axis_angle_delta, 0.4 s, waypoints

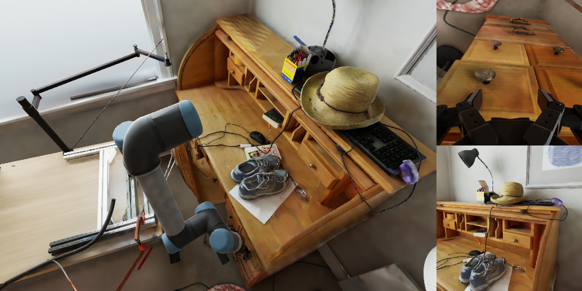R 326 -545 103, 42 5 -91, -10 100 0, 76. Camera 113 -748 1139, 25 58 -78, 92 -40 0

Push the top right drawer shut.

position: -4.9 0.0 4.4; rotation: -0.58 -0.81 0.09 0.1; gripper: 7.6
